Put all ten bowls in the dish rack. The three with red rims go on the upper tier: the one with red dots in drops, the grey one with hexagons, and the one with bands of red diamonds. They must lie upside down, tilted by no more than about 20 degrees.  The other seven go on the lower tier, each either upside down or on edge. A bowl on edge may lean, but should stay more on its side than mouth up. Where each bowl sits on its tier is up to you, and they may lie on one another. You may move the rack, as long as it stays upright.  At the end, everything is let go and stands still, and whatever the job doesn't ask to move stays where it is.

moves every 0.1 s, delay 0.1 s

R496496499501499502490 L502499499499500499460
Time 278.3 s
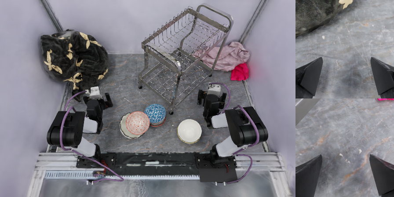C560 R588729383534533588594483470088 L423727384487527595599496515088

R493493499503497504490 L504498498498499498460
R485485498506494508492 L508496496496498496460
R478476497509492512500 L511490496495497494481
R471468496512490516500 L514486494494496491486
R465465495513487519500 L515485494492495490495
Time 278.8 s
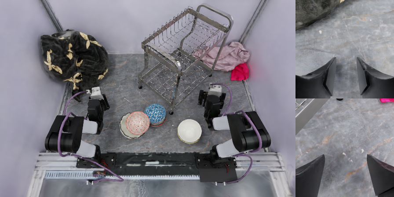C560 R585723382527530592596492474078 L426726381488533594599494515033

R460466492512485521500 L516486489489494489500
R458468490511484521500 L517490485486493489500
R467480493507487516500 L510496486488494492500
R467481492506487516500 L509495483487493492500
R468482490505486517500 L509495479486493491500
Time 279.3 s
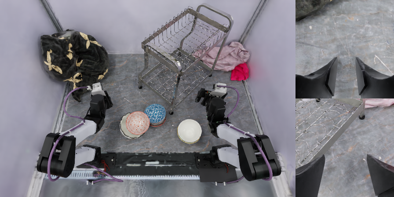C560 R575710380510518598598513487078 L432720378489542590597485518032

R467477488507486517500 L515485475486493490500
R467472488508486517500 L518477473487493488500
R472480490506488514500 L517477467485492488500
R477489492503490511500 L515481461483491489500
R483496494500493507500 L508490468485492493500
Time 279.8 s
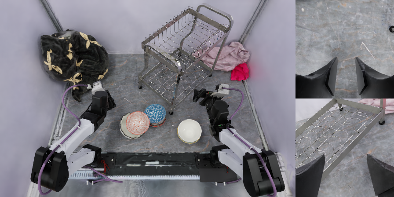C560 R567701377496509600595530502078 L440713371493555583594476524032

R487500496499495505500 L506490466485492493500
R490500497500496503500 L506488464485491493500
R492499498500497503500 L506485468488492494500
R492498498501497502500 L509478466490492492500
R493498498501497502500 L507479463488491492500
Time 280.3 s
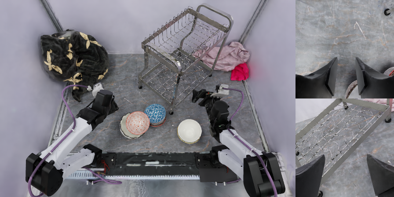C560 R565701377492509599594534504078 L447707359496569572590471533032

R494498498501497502500 L506480463488492493500
R496498499 L508478461488492493500
R498498500 L507480459487491493500
L508480456486491492500
L510482455485490492500
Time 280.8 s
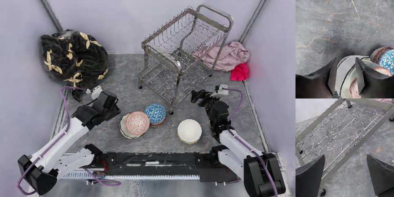C560 R563701376490509599593535507078 L453700347501577563586467539032

L510487457485490492500
L510491460485491493500
L504495471488492495500
L504497476490492496500
L505498480492493496500
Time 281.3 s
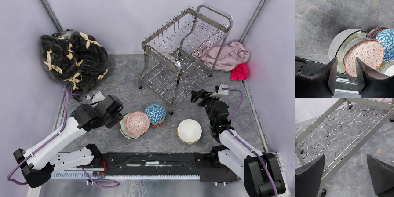C560 R563700376489508599593535507078 L459695334505585552580465549032

L508497480492495497500
L507496484493496497500
L505496487494496497500
L501496491496496498500
L501497491497497498500
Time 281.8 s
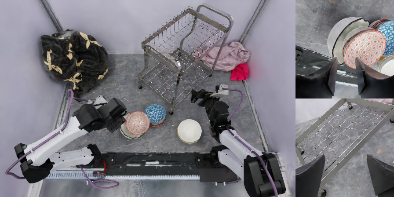C560 R563700376489508599593535507078 L462695329507588546577465554032

L502497491497497499500
L504497490496498498500
L504497490496498499500
L501496492497498499500
L500496494
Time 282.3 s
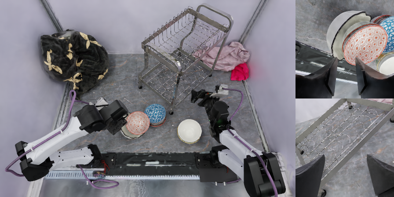C560 R563700376489508599593535507078 L464696326508589544575465556032

L498496496
L497496497
L497496497
L497496497
L497496497
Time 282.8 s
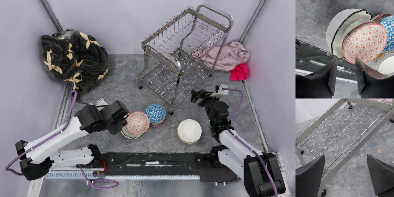C560 R563700376489508599593535507078 L464695326508590543574465558032

L498497498
L499499499
hold
hold
hold
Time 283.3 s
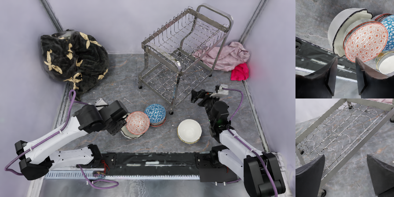C560 R563700376489508599593535507078 L464694325508590543574466558032

hold
L502503500498501499500
L504505499496501497500
L507510496492503495500
L510514495489505493500
L513520496488507492500
L514525495487508492500
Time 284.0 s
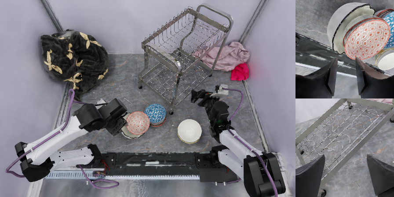C560 R563700376489508599593535507078 L465696324513593534572468561032

L513520496491508494500
L512518499495507495500
L510515502498505497500
L507517505500503498500
L505516506
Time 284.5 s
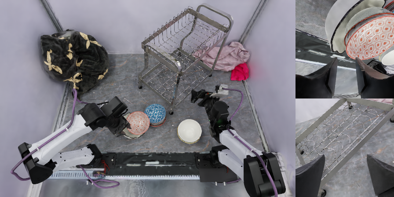C560 R563700376489508599593535507078 L468702323519595525574470560032

L504513505
L503512505
L503513505
L503516504
L502516504
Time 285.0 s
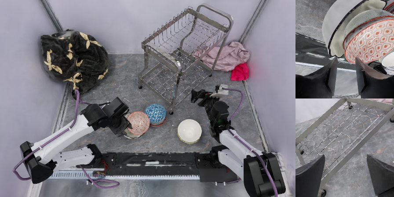C560 R563700376489508599593535507078 L469704324520595525574469560032

L502512504
L502509504
L501507503
L500507503
L500507502
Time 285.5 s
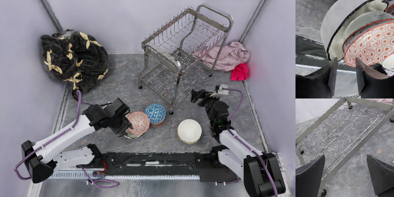C560 R563700376489508599593535507078 L470706324520595525574469560032

L500507502
L500506501
L500504501
hold
hold
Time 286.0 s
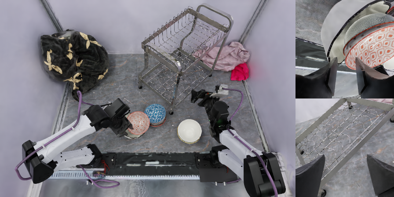C560 R563700376489508599593535507078 L470708325520595525574469559032

hold
hold
hold
L499500499500500500467
L499500500500500500467
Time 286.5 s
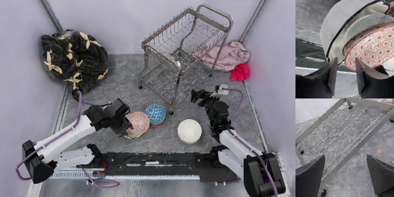C560 R563700376489508599593535507078 L470708325520595526574468559021

L499500500500500500480
hold
hold
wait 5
R497499498498499502500 L499494498
R494498497497498504500 L500488498
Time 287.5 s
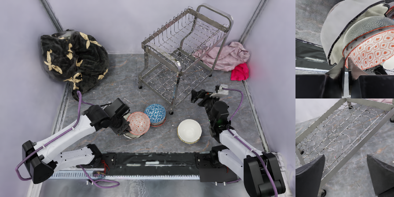C560 R563700376489508599593535507078 L470708325521594526574468559004

R489494494494497508500 L500479498
R483487492493495511500 L500471498
R477479489491492515500 L503458500
R471474487490490517500 L504450501
R474479487490491515500 L505454502502500497496
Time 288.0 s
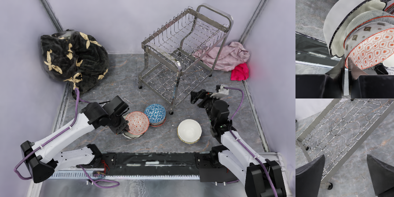C560 R561700374486515598590544506078 L469702324518595524575471559004

R472483482487490516500 L510458504508503493496
R471484478485490518500 L513464506514507491496
R468478473483489520500 L518470509519510488497
R466472470483489521500 L522470515524511484497
R466471466482488522500 L527471520528510481496
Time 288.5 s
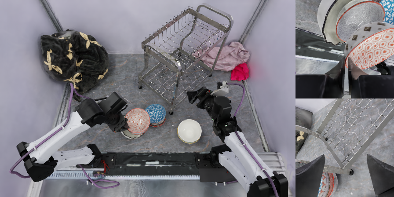C560 R552694367473525593579561506078 L470692323524593528578464552004

R467473464481489521500 L529477522529510481497
R468474462480489521500 L532479522529510481497
R467473461479489521500 L534476524529510480497
R468471460479489521500 L536471524530510478497
R469469459479489521500 L537467524531510477497
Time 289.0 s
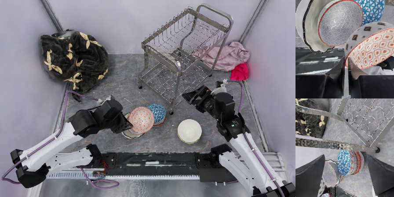C560 R542684356456536583562579499078 L475692325541580544578444529004

R471468458479489520500 L537464522532510476497
R472466458480489520500 L537461520532510475497
R480473467485492515500 L532459518526507478497
R481473467486492515500 L532456516527507478497
R481471466485492515500 L532453515528507476497
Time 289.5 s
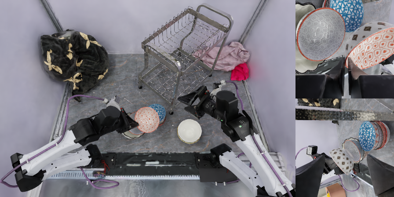C560 R533675344440541568544589485078 L482693328559560554571430501004

R480468465485491515500 L533455512530508475497
R481466467486492515500 L531453510531509474497
R485472473488493512500 L532447508532509472497
R489479478490494509500 L531442506533509471497
R492484485493496506500 L530438501533510470497
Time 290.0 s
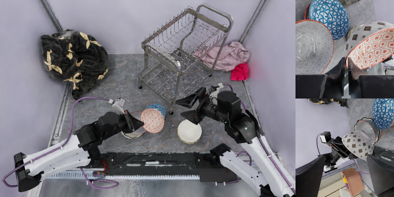C560 R528668335430541558533591475078 L488695329570541558562425477004

R494487489496497504500 L528435498533510469497
R495488492498497503500 L524433496532510469497
R496488493500497503500 L521432494530509470497
R497488494501497502500 L518433493526508472497
R497487495501498502500 L515435492524507473497
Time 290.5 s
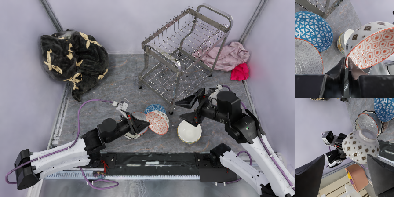C560 R527667333428543555531590470078 L495692329581515556548427451004

R497488495501498502500 L512438491521507475497
R498493497 L509442490519506476497
R499499498 L508444490517506477497
L507447489516506478497
L505450491513505480497
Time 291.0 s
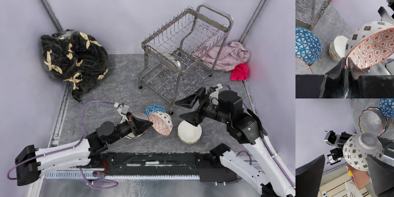C560 R526664332426541554530591472078 L498688327585499552538432437004

L503451492511504482497
L501453493508503483497
L501455494507502483497
L501457494506502484497
L501457495506502484497
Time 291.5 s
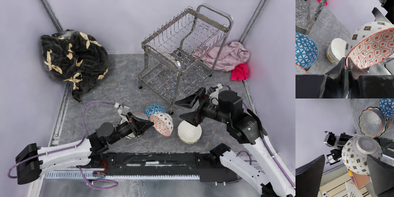C560 R526664332426541554530591472078 L499686326586494550534435433004

L500460496505502485497
L499464498505501487497
L499469498504501489497
L499474499503501491497
L499478499502500493497
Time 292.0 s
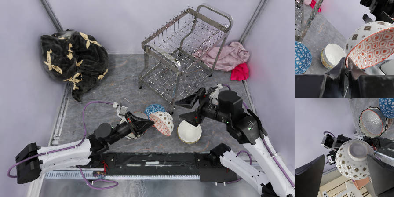C560 R526664332426541554530591472078 L500681325586486548528435430004

L500484499501500495497
L500491500500500497497
hold
L500505501
L500506502
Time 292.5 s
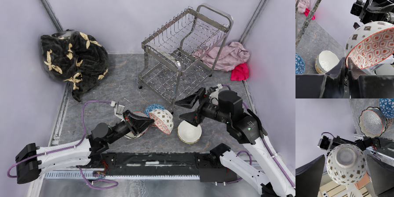C560 R526664332426541554530591472078 L500674325585478547523435428004

L500506502
L500506501
L501506500
L501506500
L500506501
L500506501
L500505501
L500504501
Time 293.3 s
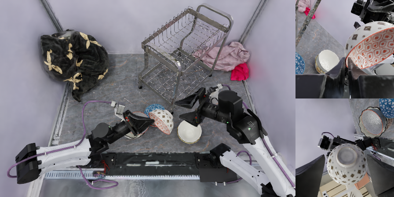C560 R526664332426541554530591472078 L500675325586479547524434429004

L500503501
hold
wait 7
R495502500
R491504500
R484507501502500499500
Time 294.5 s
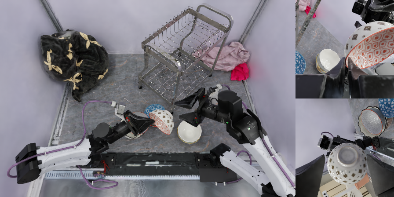C560 R525665331426541552530591471078 L500676325586480547524434429004

R481507505503501499500
R481506508503503499500
R487503511503504500500
R490500511503505500500
R492497509503505501500
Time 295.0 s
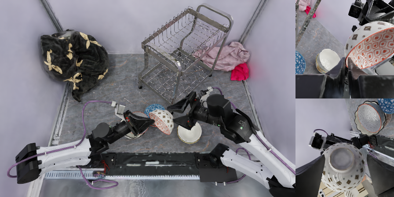C560 R519669329425544550534590472078 L500676325586480547524434429004

R490497506503504501500
R491499505502503501500
R492499505502503501500
R492499504502504501500
R492497503502503501500
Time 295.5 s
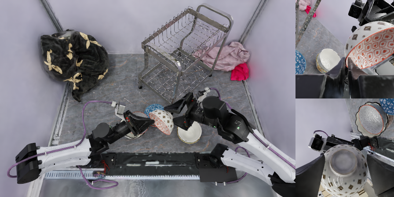C560 R515670329426543551534590473078 L500676325586480547524434429004

R495497504501503501500
R498497506501503501500
R498498505
R499497504
R499497504
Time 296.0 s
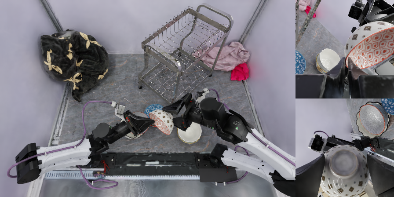C560 R514670329426543552533590473078 L500676325586480547524434429004

R499498504
R499498503
R499499502
hold
hold
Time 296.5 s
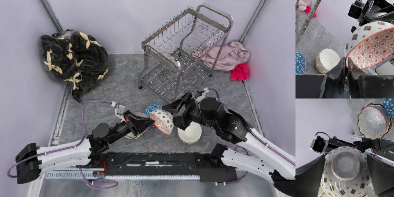C560 R514669330427542554532591474078 L500676325586480547524434429004

hold
hold
R500500499500500500460
R500500499500500500460
R500500499500500500460
R499499497500498501460
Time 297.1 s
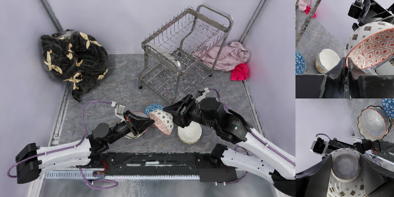C560 R514669330428542555532591473051 L500676325586480547524434429004

R499499497500498500460
R499499497500498500460
R499499498
R499499498
R499499498
R499499498
R499499498
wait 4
R500499498
hold
hold
R499499498
L500500500500500500529
L500500500500500500529
L500500500500500500524
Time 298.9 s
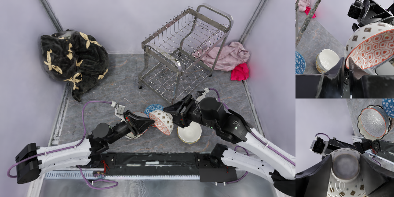C560 R514670329427543553533590473051 L500675325586479547523434428018

R502495504502503502490 L501505500
R502493507503504502490 L501507500
R502494508502505502490 L501507500
R501495507502504502490 L501507501
R501495507502504502490 L501506501
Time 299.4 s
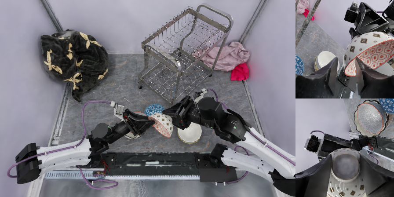C560 R513671328426545551535589472051 L500674325585477547522434428032

R500495505502503502490 L501507500
R500496504501502502490 L496508497
R500497502 L491508495
R505497504 L481508490
R511496506 L474512486
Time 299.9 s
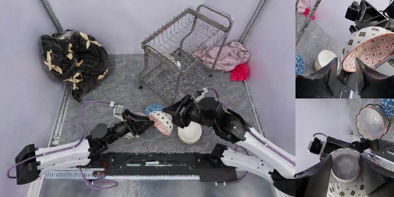C560 R513670330427543553534590474051 L498673324585477547522434428032

R516485514503501499490 L476521488498500507500
R518473517508500497490 L481529493496500514500
R513471511509498496490 L491533498496499517500
R506464510512496495490 L498536503494499522500
R502466509513497492490 L498524505496499521500
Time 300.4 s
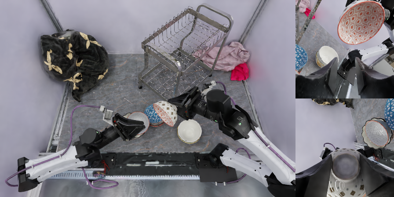C560 R519661338431537562531593479051 L490677320586482547525434429032

R501464513514498490490 L496513506497500521500
R501461518515500490490 L497510506498501521500
R503462519516502489490 L498515505497502523500
R504463520517503489490 L499518504497503523500
R505462519517504488490 L497518504497503523500
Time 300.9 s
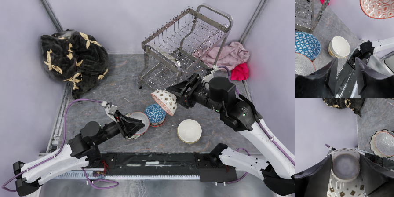C560 R517647344432531566537593495051 L488678323586501550540438433032

R505458519518505489490 L496515505497503522500
R504458519518505489490 L495512505497503521500
R503460518517505488490 L495511505497504521500
R503461517517504488490 L494511505497504521500
R504461517517505487490 L493511505497504521500
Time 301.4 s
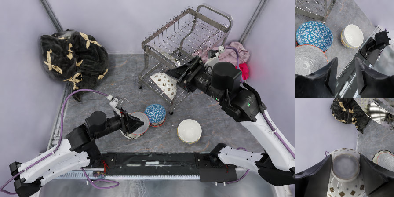C560 R516627353439520577546588514051 L487681327583527549556447436032

R505461518517505487490 L492510505497504521500
R505462518517506487490 L491510505496504520500
R506463518516506487490 L490509506496504520500
R508468523516507485490 L488509507496505520500
R511470527516508483490 L487509508495505522500
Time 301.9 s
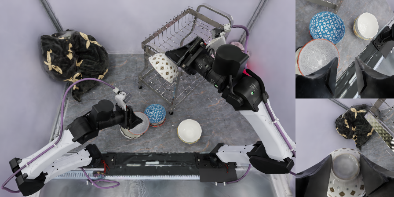C560 R516610360445508583555579528051 L484684331574549546567458439032

R512478526513507484490 L488508506496505519500
R516490533511508482490 L487508505495506519500
R520499539509509480490 L485509505495506519500
R520504539508509480490 L484505506495505518500
R518509541506508480490 L486503507495506517500
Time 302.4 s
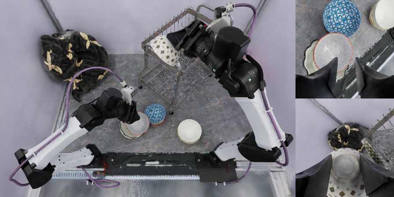C560 R520603374455503589569564533051 L481687336560569540574470440032

R517513539504506480490 L485505506494506517500
R518512540504505480490 L484507507494505518500
R514509529503503484490 L486506503495505514500
R515511528503503484490 L485505503495505514500
R515512528502502484490 L483504505495504515500
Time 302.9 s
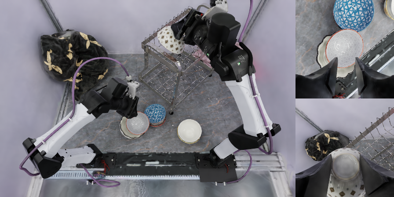C560 R525608390465508593583549527051 L478688339549581532576479438032

R516510531503502484490 L483503509496504516500
R514507526502501487490 L485504507496503513500
R513509523502501488490 L484505504496503512500
R510506517502500489490 L485503503497503511500
R509503514502499490490 L487501504497503510500
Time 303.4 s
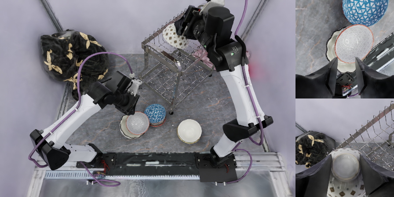C560 R530613400470512595590537524051 L474689342538589527577487437032

R509501514502499492490 L488501504498503509500
R509501512502499493490 L488502503497502508500
R508501507501499494490 L490501501498502506500
R507500505501499494490 L491501501498501506500
R506499505502499495490 L492501501498501505500
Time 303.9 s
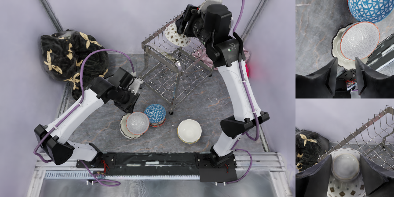C560 R531615405472512595592532523051 L472689344532591525576490436032

R507500506501499495490 L491500501498501505500
R508502507501499495490 L492500502498501505500
R507503508501499495490 L492500502499501505500
R506501506501499495490 L493500501499501504500
R504499503501499496490 L493501500499501504500
